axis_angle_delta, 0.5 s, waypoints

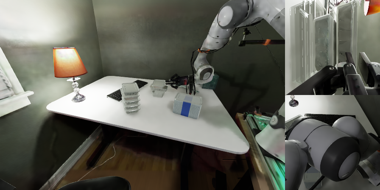R 554 -324 104, 86 50 -13, 14 3 99, 15. Camera 323 506 414, 43 -78 -45, -87 -48 0

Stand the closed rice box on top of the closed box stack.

position: 1.0 0.5 -0.1; rotation: -0.60 0.30 -0.74 0.3; gripper: 1.5
